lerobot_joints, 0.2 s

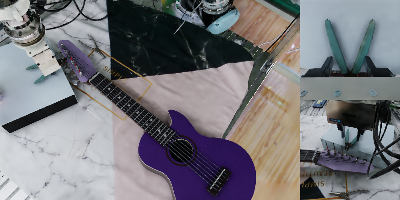R joints -26 -69 82 -99 -91 -8, 596 -171 82, -6 2 -100, -30 -95 0, 51. Camera 795 335 758, -40 -24 -88, -61 79 6
{"j1.pos": -26.0, "j2.pos": -68.6, "j3.pos": 81.6, "j4.pos": -99.5, "j5.pos": -91.1, "j6.pos": -8.2, "grip.pos": 47}

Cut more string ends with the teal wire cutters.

{"j1.pos": -25.6, "j2.pos": -68.5, "j3.pos": 81.5, "j4.pos": -99.3, "j5.pos": -91.2, "j6.pos": -7.8, "grip.pos": 46}
